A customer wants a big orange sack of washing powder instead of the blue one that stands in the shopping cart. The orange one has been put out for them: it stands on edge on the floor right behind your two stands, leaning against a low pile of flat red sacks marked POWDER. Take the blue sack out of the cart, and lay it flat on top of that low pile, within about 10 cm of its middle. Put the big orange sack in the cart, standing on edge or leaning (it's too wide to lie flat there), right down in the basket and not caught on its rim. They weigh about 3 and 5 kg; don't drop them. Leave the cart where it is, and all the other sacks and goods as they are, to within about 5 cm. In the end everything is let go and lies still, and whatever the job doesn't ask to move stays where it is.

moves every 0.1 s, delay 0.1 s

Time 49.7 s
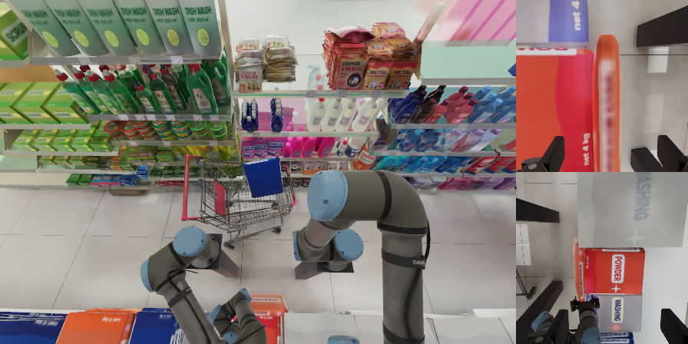C559 R540732185495600500500500400088 L465889217505598521501479598087

R482579451500500503500
R480587457500500503500
R480593464500500503500
R479600473500500504500
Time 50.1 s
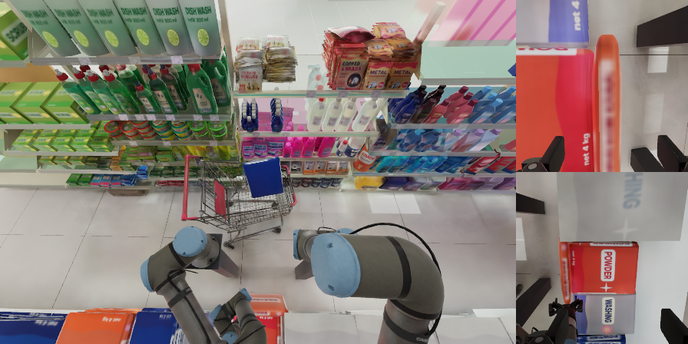C559 R533760168491600500500500400088 L465889217505598521501479598087

R479604482500500504500
R479608492501501504500
R480610503501501503500
R481611514501500503500
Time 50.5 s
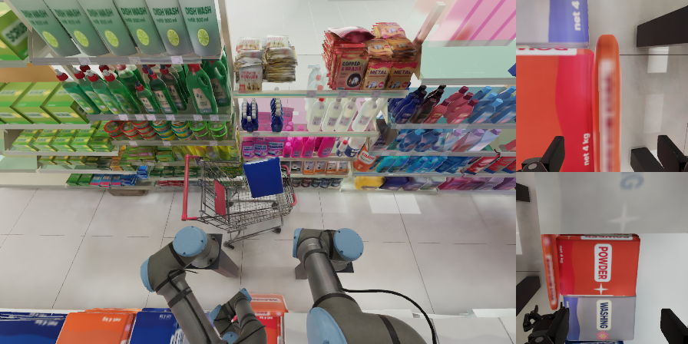C559 R526798162486599500500500400088 L465889217505598521501479598087

R482610525500500503500
R483607535500500503500
R485603544500501503500
R487598552501500503500
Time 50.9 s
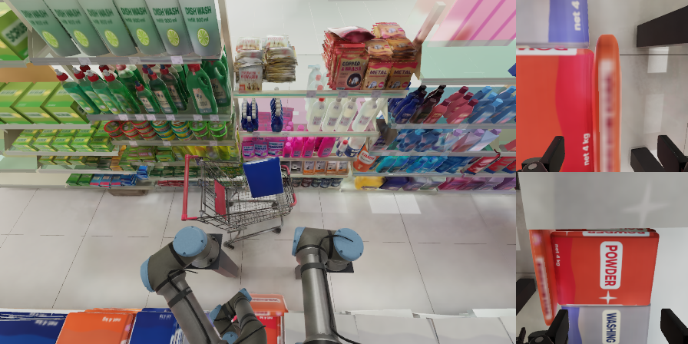C559 R519842173483598500500500400088 L465889217505598521501479598087

R489591560501500503500
R491584565501500503500
R493575569501501503500
R496567571501501503500
